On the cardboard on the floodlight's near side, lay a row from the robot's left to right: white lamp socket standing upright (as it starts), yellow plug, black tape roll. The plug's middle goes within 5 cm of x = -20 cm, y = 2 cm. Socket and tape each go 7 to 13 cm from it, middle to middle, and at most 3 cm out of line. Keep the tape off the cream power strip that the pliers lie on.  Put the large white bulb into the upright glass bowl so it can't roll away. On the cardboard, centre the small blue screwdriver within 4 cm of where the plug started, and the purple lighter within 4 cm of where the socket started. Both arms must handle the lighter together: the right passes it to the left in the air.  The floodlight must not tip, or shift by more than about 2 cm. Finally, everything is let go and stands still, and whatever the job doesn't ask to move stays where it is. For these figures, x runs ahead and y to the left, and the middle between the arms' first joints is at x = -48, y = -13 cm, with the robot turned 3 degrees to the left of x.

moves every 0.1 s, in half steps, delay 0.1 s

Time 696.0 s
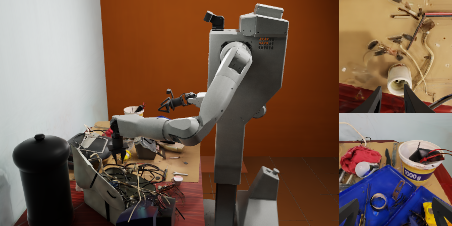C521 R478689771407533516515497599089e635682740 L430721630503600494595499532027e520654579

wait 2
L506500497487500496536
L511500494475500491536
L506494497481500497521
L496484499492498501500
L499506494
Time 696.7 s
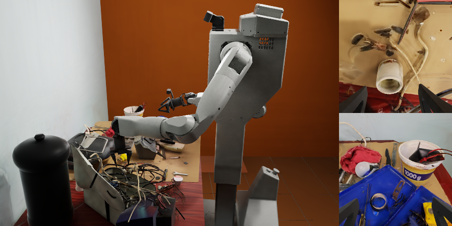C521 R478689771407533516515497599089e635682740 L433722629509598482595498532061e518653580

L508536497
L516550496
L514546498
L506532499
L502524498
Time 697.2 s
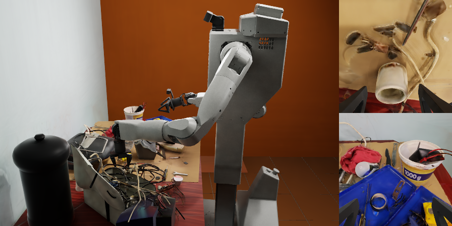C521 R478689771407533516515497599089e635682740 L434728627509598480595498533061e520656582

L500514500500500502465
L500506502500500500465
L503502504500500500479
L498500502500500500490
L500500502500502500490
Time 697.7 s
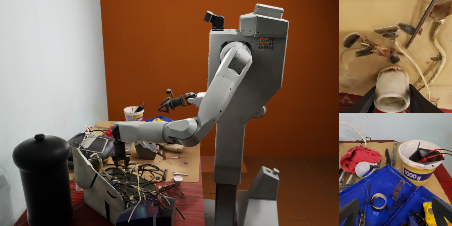C521 R478689771407533516515497599089e635682740 L433730626508598480594499533038e520657582

L500500502500500500490
L501488504
L499474506
L499458506
L491442505
L487456496
L487478494
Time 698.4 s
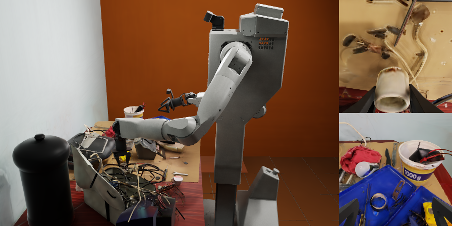C521 R478689771407533516515497599089e635682740 L435724629510598481595497532037e519655581

L497494496
hold
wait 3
L519486505502506502490
L540472511504512501490
L558472510504518499490
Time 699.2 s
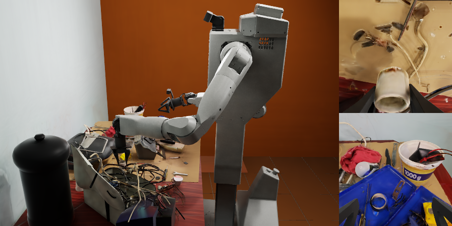C521 R478689771407533516515497599089e635682740 L435720630507598481595499530037e520653578

L561474506504518499490
L565480503504520499490
L567484503504520499490
L569488503502520500490
L567490503502522500490e530476457
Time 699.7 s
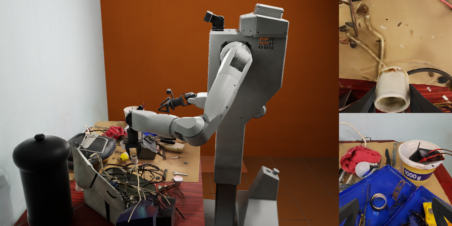C521 R478689771407533516515497599089e635682740 L451714632504599484599498513037e528650568

L567492503502522500490e529474460
L566494499500520500490
L564496499500520502490
L571502500500522500490
L573504502498522500490
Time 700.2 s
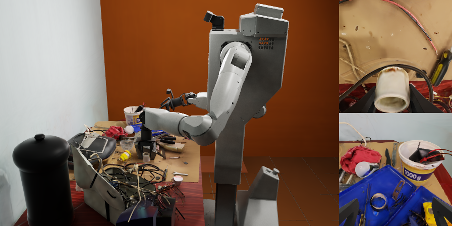C521 R478689771407533516515497599089e635682740 L467712634500599485600499495037e535645559

L571506502496520501490
L567506503496520501490
L565506501496522501490
L567510501496522501490
L567512503496520499490
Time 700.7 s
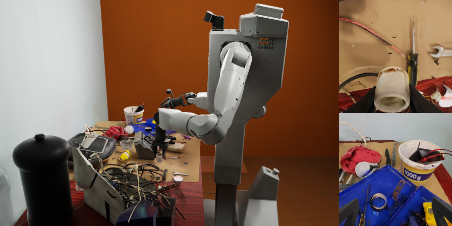C521 R478689771407533516515497599089e635682740 L484714635496598483597500476037e542642554

L567514505496518499490
L565514505496518501490
L564518507498510500490e536510495
L564522507e540516499
L562536508
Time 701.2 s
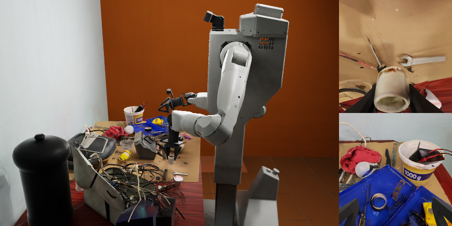C521 R478689771407533516515497599089e635682740 L499718636493598480593500464037e548641551

L560544512
L531542508
L508540503
L496532499e526530515
L498524500e530528514
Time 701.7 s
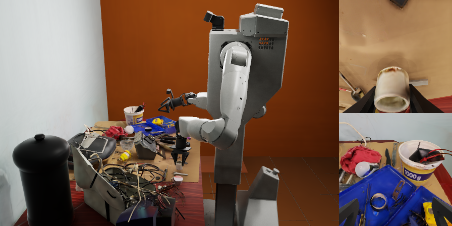C521 R478689771407533516515497599089e635682740 L508727637493598480593499464037e554646552

L510518503500502498524
L519512503499502494524
L504502499500500498517
L494500499
L496500499
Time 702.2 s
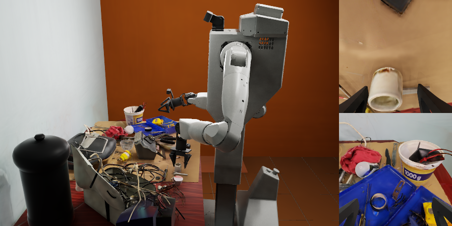C521 R478689771407533516515497599089e635682740 L509730638494598480593498464059e557649554

hold
hold
L500484502
L503466506
L502450512
L500442512e500496498
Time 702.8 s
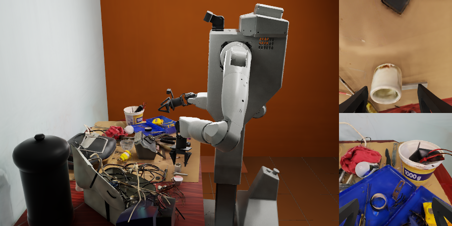C521 R478689771407533516515497599089e635682740 L510726639495598480593497464059e557648554

L497464506e506502499
L503490506
L514506500
L508504499
hold
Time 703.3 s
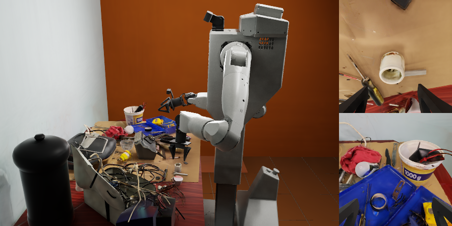C521 R478689771407533516515497599089e635682740 L508720639493598480593499464059e556648553

hold
L478496505504500499517
L453490511508500499517
L431488514512500500509
L426484516514500500500
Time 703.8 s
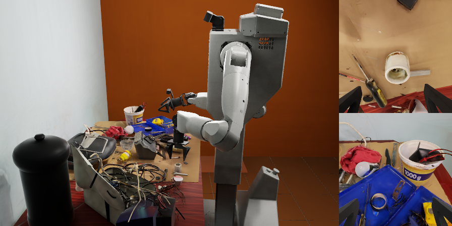C521 R478689771407533516515497599089e635682740 L504719640495599484593498463075e555648554

L429486516514500498500
L429488516514502500500
L428488516516500500500
L429488516516500498500
L429490516514500500500
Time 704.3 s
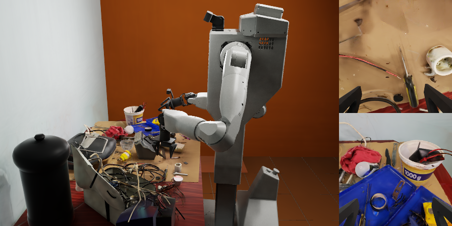C521 R478689771407533516515497599089e635682740 L487716644497600497593501463075e551651557

L430490518514500500500
L430490518514500498500
L428490518514500500500
L426488518516500500500
L428490518516500500500
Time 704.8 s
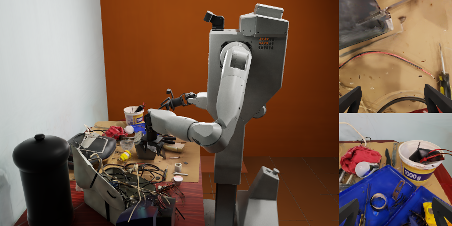C521 R478689771407533516515497599089e635682740 L470714648499600510593504462075e545655563

L426490516514500500500
L428492518514500498500
L426490520516500498500
L426492520516500500500e460506530
L428494518516500500500e460504532
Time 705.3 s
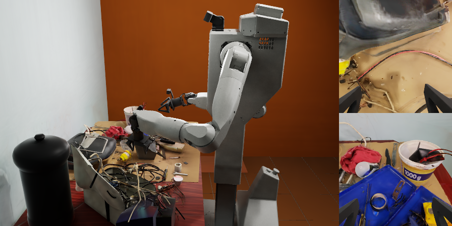C521 R478689771407533516515497599089e635682740 L453713652502597523593507463075e537659571

L431492515514500500500
L453494512508498501500
L464496515508500501500
L464496515510502499500
L465502511510500499500
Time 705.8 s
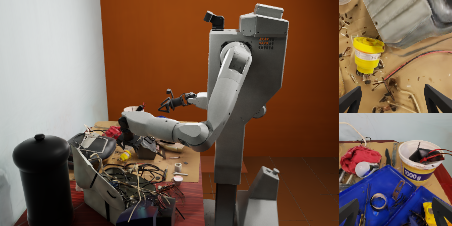C521 R478689771407533516515497599089e635682740 L441713655503594533592510463075e531660577

L469496510510500501500
L475496509512500500500
L479500507510500499500
L483502506510500499500
L483500510512500498500
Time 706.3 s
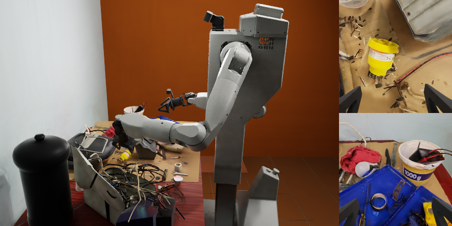C521 R478689771407533516515497599089e635682740 L435714656504591541592512464075e528661581

L487498508510500499500
L491500505510500499500
L491500505514500500500
L493502505512500500500
L499506504510500499500
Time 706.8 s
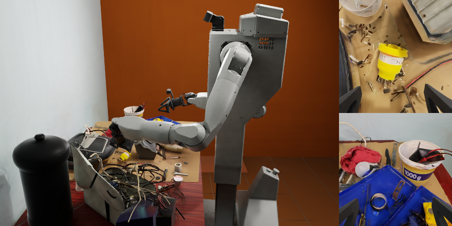C521 R478689771407533516515497599089e635682740 L432713658505586550592515465075e527662583

L501506504
L503504504
hold
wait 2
L493510509
L488522518500504498500
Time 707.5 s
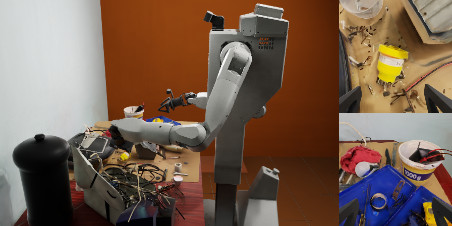C521 R478689771407533516515497599089e635682740 L432715658506584554593516465075e528663584

L493530525502506498500
L496530531
L502530528502506500500
L503534524500506500500
L501530520
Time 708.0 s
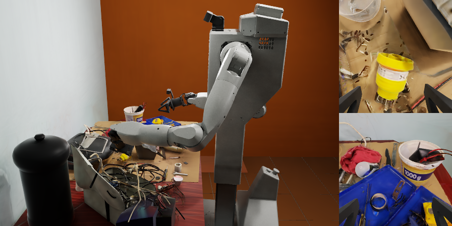C521 R478689771407533516515497599089e635682740 L432723664509583554591515462075e526666589

L499524520
L498520518
L500518514
L499510508500502500463
L498502502500502500463
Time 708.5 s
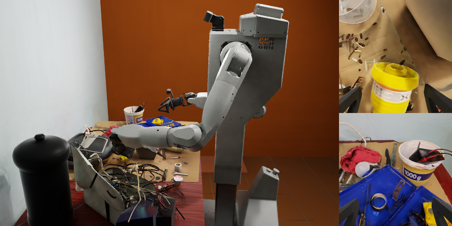C521 R478689771407533516515497599089e635682740 L433729668509583554591515461068e526667593

L496498501500500500478
L496496501500500500484
L496496501500500500485
L496498501500500500485
L498486498
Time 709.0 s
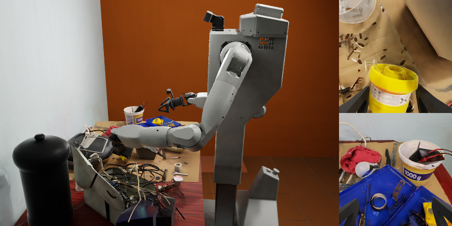C521 R478689771407533516515497599089e635682740 L432729668510583554591515461055e525667593

L499472494
L498458488
L496446482
L494466483
L497486492
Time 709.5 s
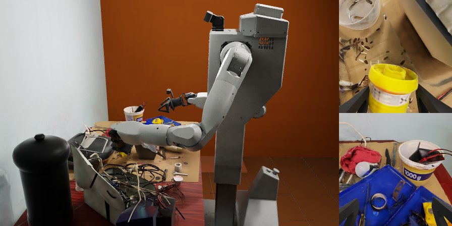C521 R478689771407533516515497599089e635682740 L432722667510583554591515460055e525666591

hold
L503502504
hold
hold
hold
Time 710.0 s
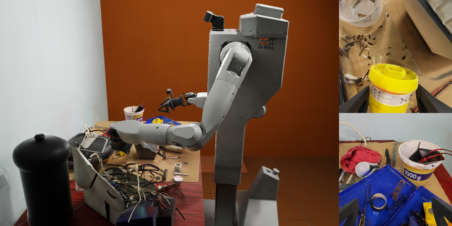C521 R478689771407533516515497599089e635682740 L431720665509584554591515461055e525665590

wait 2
L502474498
L502446498500502500490
L502428500500506502490
L497420494
L501420492501504504490
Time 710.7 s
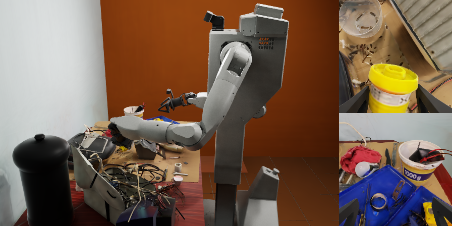C521 R478689771407533516515497599089e635682740 L433711667512583554590514459055e524664588

L509424495501506504490
L523432493
L531436492498504502490e502470455
L545448490498506500490e511468446
L554462482
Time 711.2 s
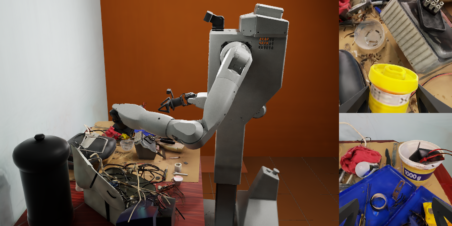C521 R478689771407533516515497599089e635682740 L439694666513583554588515455055e525659581

L563476485498504502490
L573494490500506502490
L578512491500506498490
L578518493e542482452
L574520494498504500490e540480454
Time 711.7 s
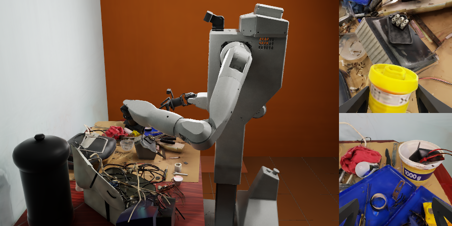C521 R478689771407533516515497599089e635682740 L455690664515583553586515452055e533655570

L571520488496506503490
L568522493
L572530496498506498490
L574534496500506498490
L568532497500504500490
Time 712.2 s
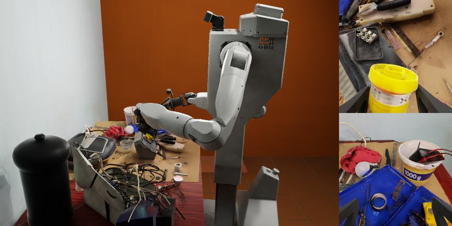C521 R478689771407533516515497599089e635682740 L472695664517584552584515448055e542652561

L572534494498506500490
L570534496498506500490
L568534497500506500490
L570538496500506500490
L570540496498506500490
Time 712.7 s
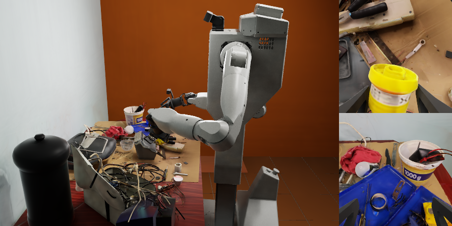C521 R478689771407533516515497599089e635682740 L488702664518584552582516445055e552649556

L570540498498506498490
L566538499500506498490
L564540499500506500490
L562542497
L564544499500506500490
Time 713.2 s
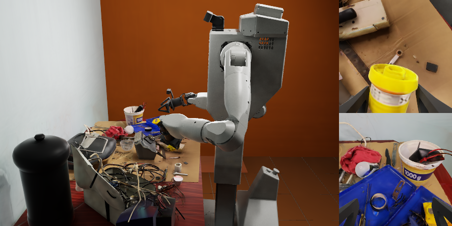C521 R478689771407533516515497599089e635682740 L503712664520584550580515442055e559648553

L556548498500506500490
L546550498500506500490
L526546498
L508542497
L500530502
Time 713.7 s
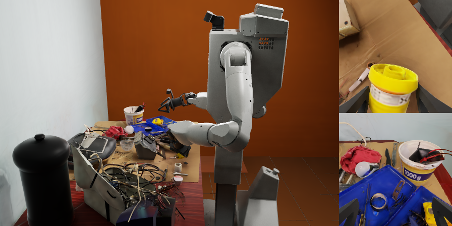C521 R478689771407533516515497599089e635682740 L515724663523585548577514438055e565648552

L500522502e510518513
L500512502502502500516
L505506503502502498516
L504502499500500498513
hold
